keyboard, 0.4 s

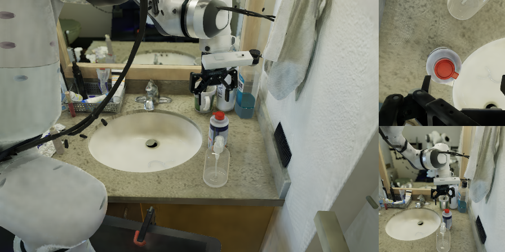R 83 521 738, 3 98 -18, -97 -1 -25, 88. Camera 714, 1 64 77, 100 -1 0

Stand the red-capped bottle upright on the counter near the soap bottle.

esc
